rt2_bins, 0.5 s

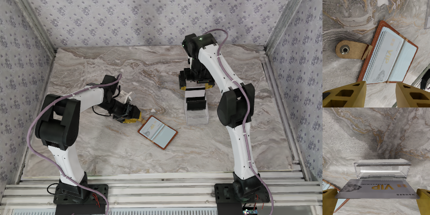R 407 -147 138, -4 -1 -100, 5 -100 1, 85. L 297 104 59, -12 -69 -71, -9 -70 70, 29. Camera -166 -7 970, 50 0 -87, 0 -100 -1

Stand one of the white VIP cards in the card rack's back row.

0 128 125 122 127 127 129 32 128 128 128 128 128 128 179
